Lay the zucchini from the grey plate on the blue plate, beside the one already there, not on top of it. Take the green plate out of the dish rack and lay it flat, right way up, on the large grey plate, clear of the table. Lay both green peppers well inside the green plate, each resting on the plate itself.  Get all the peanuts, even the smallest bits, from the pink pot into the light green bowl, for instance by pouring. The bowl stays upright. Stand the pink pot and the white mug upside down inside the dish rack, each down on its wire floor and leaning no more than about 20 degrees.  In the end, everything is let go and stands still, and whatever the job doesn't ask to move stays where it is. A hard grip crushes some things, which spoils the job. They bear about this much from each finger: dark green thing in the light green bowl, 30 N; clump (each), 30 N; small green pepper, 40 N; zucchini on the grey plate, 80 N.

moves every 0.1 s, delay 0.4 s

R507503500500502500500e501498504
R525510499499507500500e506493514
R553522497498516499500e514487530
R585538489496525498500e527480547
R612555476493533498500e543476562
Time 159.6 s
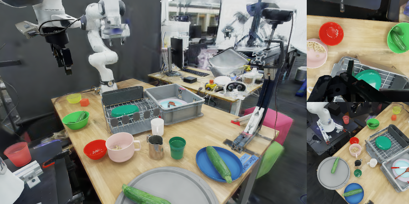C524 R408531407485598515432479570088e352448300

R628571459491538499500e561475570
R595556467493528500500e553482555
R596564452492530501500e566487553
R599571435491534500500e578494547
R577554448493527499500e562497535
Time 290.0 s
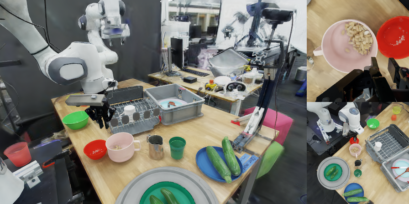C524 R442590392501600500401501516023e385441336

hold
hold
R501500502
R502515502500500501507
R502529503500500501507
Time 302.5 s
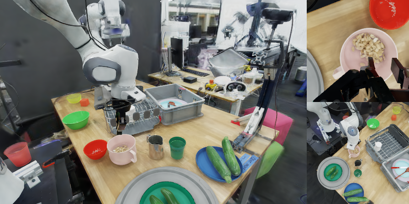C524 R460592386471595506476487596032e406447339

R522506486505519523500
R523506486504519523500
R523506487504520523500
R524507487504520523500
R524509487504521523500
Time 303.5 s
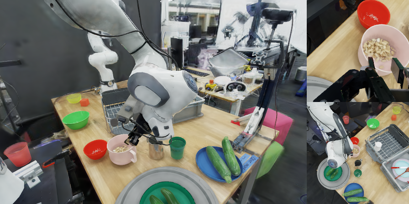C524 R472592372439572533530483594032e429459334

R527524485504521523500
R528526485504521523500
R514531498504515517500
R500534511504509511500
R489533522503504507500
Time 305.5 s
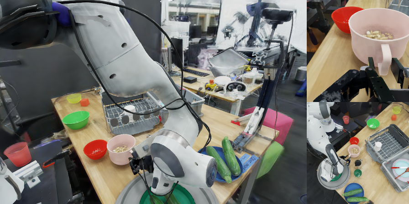C524 R475614371433543561568502573032e452487326

R500507504
R500507504
R500507503
R500505502
R500503501
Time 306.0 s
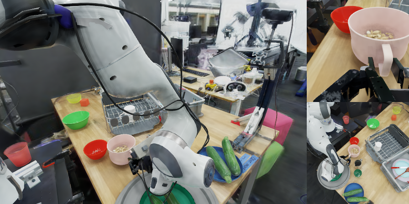C524 R474616372433543561568502573032e452488327

hold
R502499500
R502498499
R502498499
R502498499
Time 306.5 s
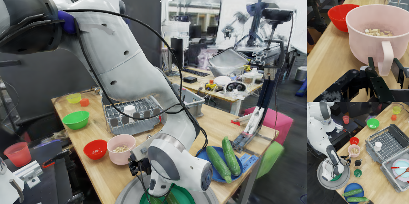C524 R473618373434542563569501572032e452489326

R501498499
hold
hold
hold
R500499500500499500468
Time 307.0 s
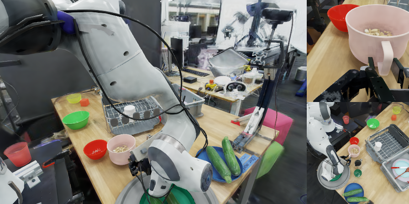C524 R474618373435542563570500572032e453489326

R500499500500499500468
R499499500500499500471
R499499499500499500482
R499499499500499500492
R499499499500499500494
R499499499499499500494
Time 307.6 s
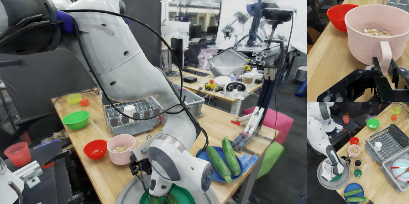C524 R474617373435542563570500572013e453489326

R499499499499499500494
hold
hold
hold
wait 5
R499477499
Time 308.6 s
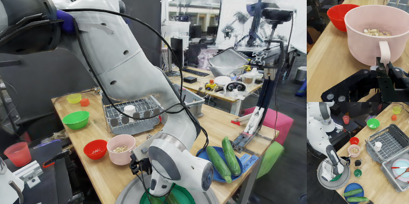C524 R474617373435542563569500572007e452488326

R499453499
R498430500
R497415499
R489413507500498499494
R480416514500495496494
R472435524500492494494
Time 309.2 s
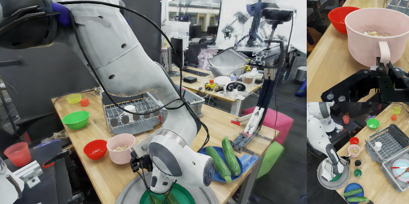C524 R475610373434542562568499573007e449483326

R466452531500490493494
R464466534500489492494
R472480526499492493494
R475485525500492492494
R476485525500491491494
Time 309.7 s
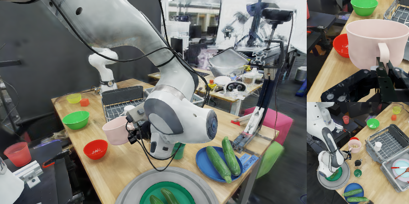C524 R472582379432546557562494578007e437466328

R475483529501490489494
R480486524501492490494
R479488526501491489494
R477490527502489488494
R475490531502488487494
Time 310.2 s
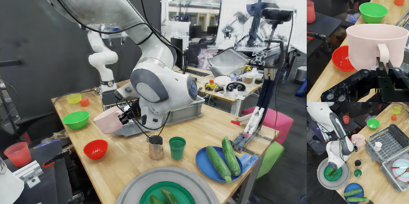C524 R463575390429551549551490585007e427457333

R481493524502491490494
R480496525502490489494
R480498527502489489494
R477499531503488488494
R474500536503486487494
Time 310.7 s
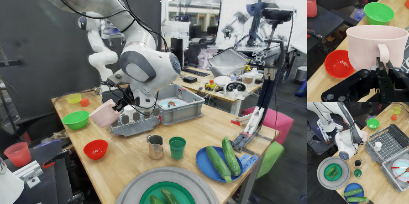C524 R453570403430560538536484592007e418452337

R473500537503486486494
R474501536503486486494
R475501536503486486494
R476501536503486486494
R476501536503486487494
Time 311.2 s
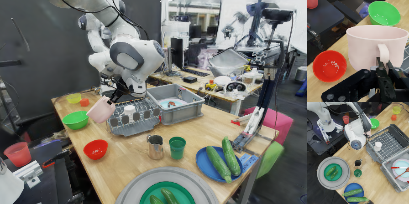C524 R445569414432568529520479596006e413450341

R476501536502486487494
R477500537502487487494
R478499539502487487494
R479498541502488488494
R479498543502488488494
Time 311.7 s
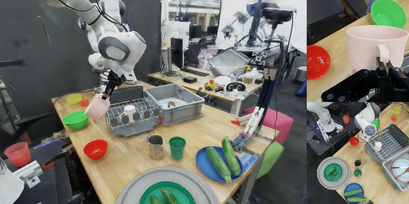C524 R433569429440578517495475597006e406448346

R480499544502488488494
R480500546502488489494
R479502548502488489494
R479504549502488490494
R479505550502488490494
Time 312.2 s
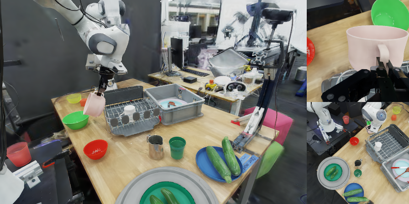C524 R422569442452587507472477593006e402448350

R478505551502488491494
R478505552503488491494
R478505553503488491494
R478506553503488491494
R478506550502489492494
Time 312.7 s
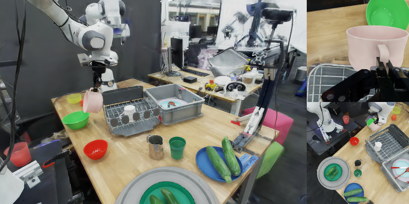C524 R412569456467594500451483585006e401450356

R484506541502492495494
R488506536502494496494
R492506532501495496494
R493505529501495496494
R492505527501496497494
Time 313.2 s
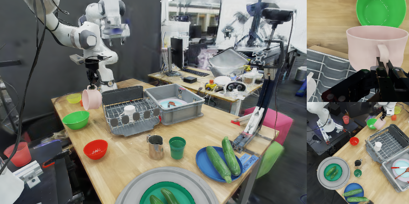C524 R402570470480598497435489575006e400454364

R493504523500497498494
R495504520500498499494
R497504517499498499494
R497504516499498499494
R497503515499498499494
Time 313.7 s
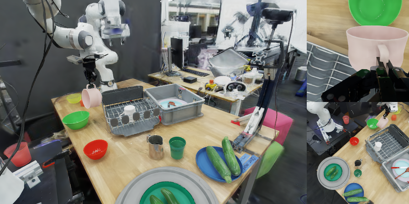C524 R399571477486599498429492570006e400457369

R496503514
R498503511
R499503509
R501503507
R501503506
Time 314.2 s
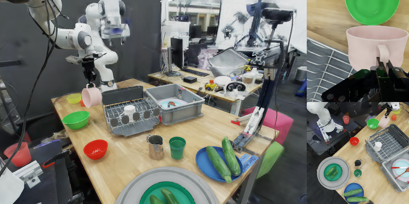C524 R396571482489599498425493566006e400459372

R501503506
R501503505
R501503505
R500502504
R500501503
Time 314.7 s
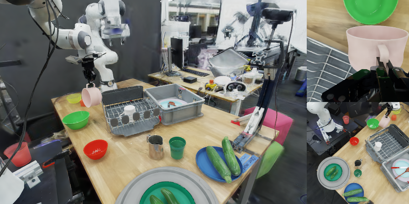C524 R396571483489599498425493566006e400460373

hold
hold
hold
hold
hold
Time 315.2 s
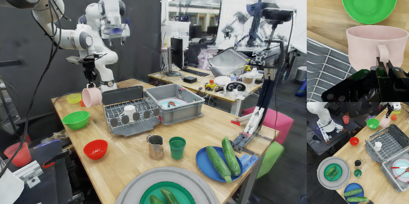C524 R396572484488599497426493567006e400462375

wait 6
R489501489496496500494
R477503480493493502494
R473503478492492502494
R471501478498491498494
R473499479504491493494
R475498477509491489494
R476496475512492486494
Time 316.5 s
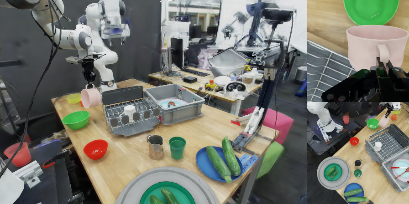C524 R393573481489599492424497565006e399461375

R477496472514493485494
R478496470515494484494
R480497468516495485494
R482499467516495485494
R483500466516496486494
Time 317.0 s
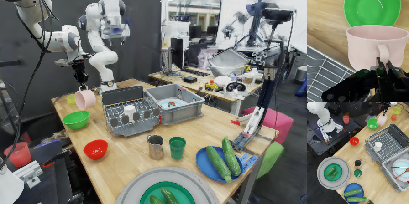C524 R384573477502600499417502556006e393456370

R484501466516496486494
R483502467516496487494
R483503467517496488494
R483504467517496489494
R483505466517496490494
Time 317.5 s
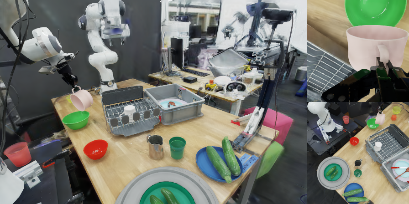C524 R377573470522596519415509552006e384449361

R483506466516497491494
R484506468514497493494
R487506471511498495494
R493503477507499496494
R495503480505499496494
